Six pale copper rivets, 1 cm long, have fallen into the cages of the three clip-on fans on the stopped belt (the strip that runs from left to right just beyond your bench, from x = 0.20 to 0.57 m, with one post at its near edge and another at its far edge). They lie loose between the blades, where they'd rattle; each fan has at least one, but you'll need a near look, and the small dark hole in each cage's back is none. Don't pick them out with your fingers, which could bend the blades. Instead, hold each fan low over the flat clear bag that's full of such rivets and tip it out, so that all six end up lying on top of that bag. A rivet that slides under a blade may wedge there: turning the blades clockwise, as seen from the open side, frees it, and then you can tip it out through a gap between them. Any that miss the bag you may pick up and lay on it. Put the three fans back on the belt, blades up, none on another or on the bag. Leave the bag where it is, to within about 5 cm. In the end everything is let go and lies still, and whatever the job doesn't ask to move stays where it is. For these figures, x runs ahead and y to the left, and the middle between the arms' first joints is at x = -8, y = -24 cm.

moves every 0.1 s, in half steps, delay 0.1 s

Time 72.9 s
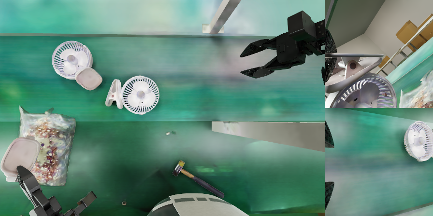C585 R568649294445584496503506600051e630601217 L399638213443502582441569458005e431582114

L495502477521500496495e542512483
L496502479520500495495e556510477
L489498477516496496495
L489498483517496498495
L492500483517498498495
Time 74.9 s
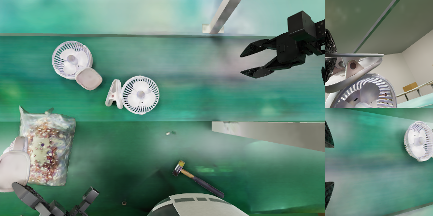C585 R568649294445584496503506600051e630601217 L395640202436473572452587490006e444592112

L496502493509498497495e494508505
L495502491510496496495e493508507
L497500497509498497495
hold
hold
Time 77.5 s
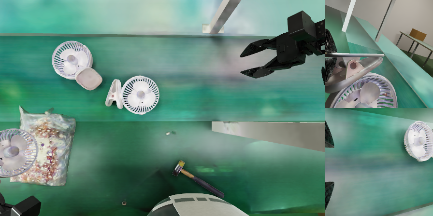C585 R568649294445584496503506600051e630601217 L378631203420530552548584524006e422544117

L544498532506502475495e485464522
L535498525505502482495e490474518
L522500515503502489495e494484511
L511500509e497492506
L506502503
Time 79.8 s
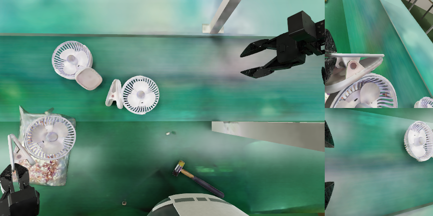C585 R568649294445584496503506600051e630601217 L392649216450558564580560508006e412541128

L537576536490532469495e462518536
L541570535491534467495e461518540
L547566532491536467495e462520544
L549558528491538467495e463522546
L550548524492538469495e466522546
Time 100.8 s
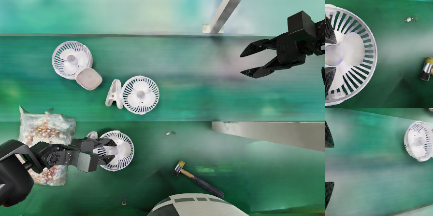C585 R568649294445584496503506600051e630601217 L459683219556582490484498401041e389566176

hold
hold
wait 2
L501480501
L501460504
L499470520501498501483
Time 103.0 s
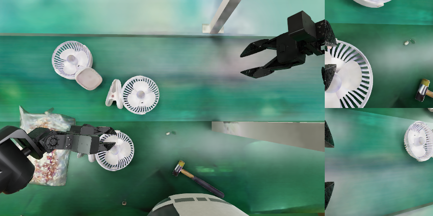C585 R568649294445584496503506600051e630601217 L461678231555583493490498400022e389567180

L498500513
L498500513
L500500511
L498500513
L498498513500498500500
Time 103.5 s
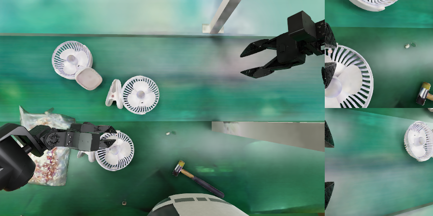C585 R568649294445584496503506600051e630601217 L461678233555583493491498400021e390567181

L497500511
L497500511
L497500511501498501500
L498500513
L500500511
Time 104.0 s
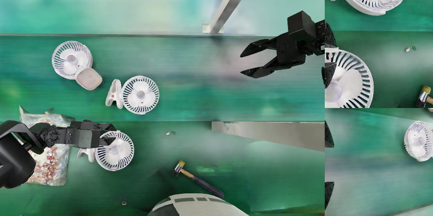C585 R568649294445584496503506600051e630601217 L460678235555584494492498400021e390567183

L500498508
L496500507
L496500504
L497500503
hold
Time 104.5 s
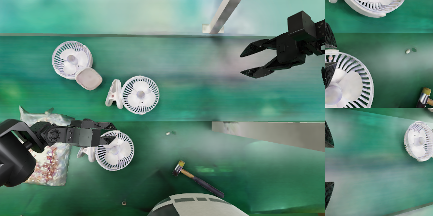C585 R568649294445584496503506600051e630601217 L460678236555584494492498400021e390567183

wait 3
L498500504500498500500
L498500507
L498502507
L500504506
L500506503500498500500
L501508499
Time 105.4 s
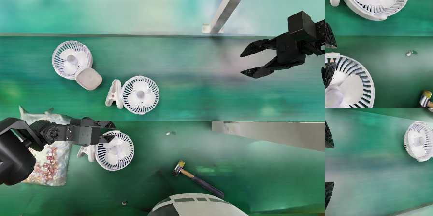C585 R568649294445584496503506600051e630601217 L460678238555584496494499400021e390568184

L502510496
L502510496
L501510499
L503510497
L502508496
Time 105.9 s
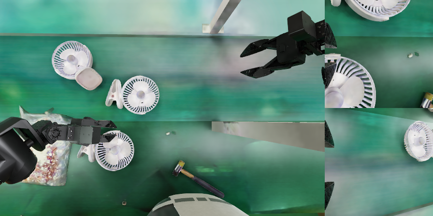C585 R568649294445584496503506600051e630601217 L460680238555584496494499400021e390568185

L502506496
L500506497
L502508496
L502506496
L502504496
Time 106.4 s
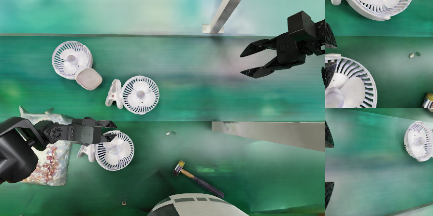C585 R568649294445584496503506600051e630601217 L460681238555584496494499400021e390568186

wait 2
L502504496
L502506496
L502508496
L500506497
L500508497
L500508500
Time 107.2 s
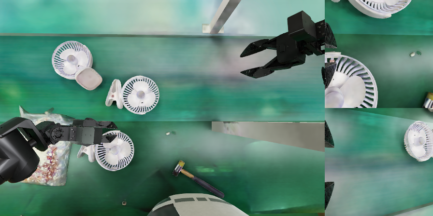C585 R568649294445584496503506600051e630601217 L460683237555584496494499400021e390569187

L501508499
L500508497
L500508497
L500508497
L501504499
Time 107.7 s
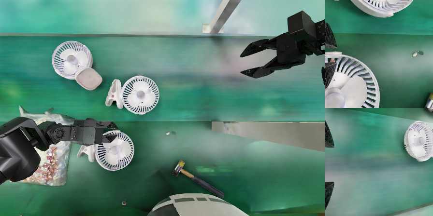C585 R568649294445584496503506600051e630601217 L460685237555584496494499400021e390569188

hold
hold
hold
hold
hold
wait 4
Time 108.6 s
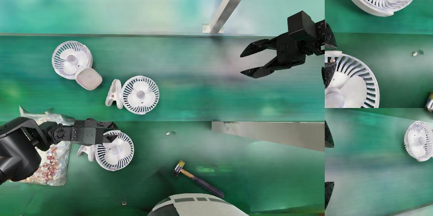C585 R568649294445584496503506600051e630601217 L461685237555584495494498400020e390569188

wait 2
L499496501
L499494501
L499494501
L500494503500500500492
L500494503500500500492
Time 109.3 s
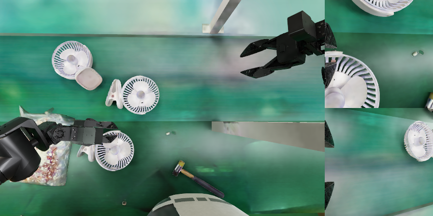C585 R568649294445584496503506600051e630601217 L460684237554584495494498400019e390569188

L503496503501500499494
L503498503
hold
L500502503
L500504503
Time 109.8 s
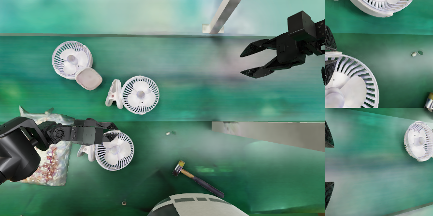C585 R568649294445584496503506600051e630601217 L460684237555584495494498400014e390569188

L501506501
L500508500
L500508500
L500508497
L500510497
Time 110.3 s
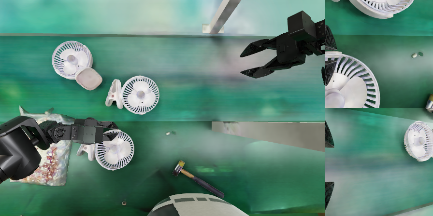C585 R568649294445584496503506600051e630601217 L461685238555583496494499400015e391569189

L499508496
L497506494
L497504494
L497504494
L497504494
L497504494
L497504494
L497504494
L497498491499500501511
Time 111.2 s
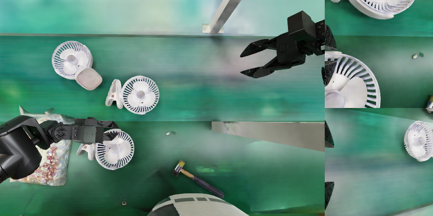C585 R568649294445584496503506600051e630601217 L461685238555583496494499400015e391569189

L496492490499500501511
L492476494500500500515
L486460502500500500510
L483452505501500499510
L483452508504500499507
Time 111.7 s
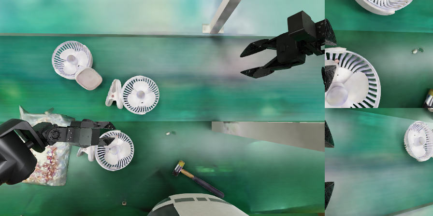C585 R568649294445584496503506600051e630601217 L458680236554584494494497400032e390568184

L493470507
L501486507
L504494504
L501494504
L501494504
L501496504
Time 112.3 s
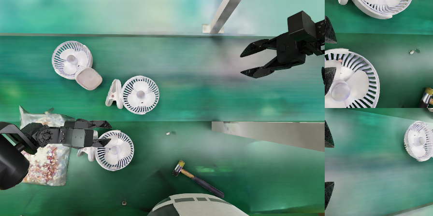C585 R568649294445584496503506600051e630601217 L456677236555584495494498400036e389567180

L503496503
hold
hold
hold
hold
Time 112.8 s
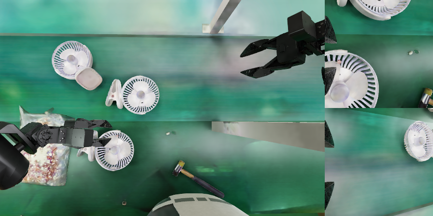C585 R568649294445584496503506600051e630601217 L457676236555584496494499400036e390566174

L472478479500482497500
L445456459500466494500
L431448447500458494500
L433446450503458494500
L451462463502466496500
L468482475500474497500
